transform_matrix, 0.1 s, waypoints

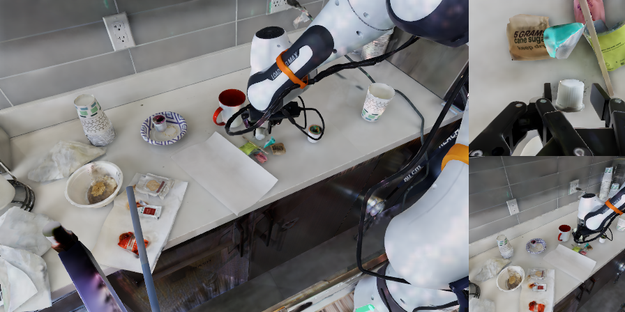R 570 28 42, 2 -3 -100, 26 96 -2, 46. Camera -22 374 747, 58 -25 -78, -39 -92 0
matrix: -0.964 0.265 0.020 0.570 0.264 0.964 -0.029 0.028 -0.027 -0.023 -0.999 0.042; gripper: 0.046

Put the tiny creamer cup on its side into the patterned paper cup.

matrix: -0.960 0.281 0.000 0.576 0.281 0.960 0.003 0.030 0.000 0.003 -1.000 0.024; gripper: 0.047
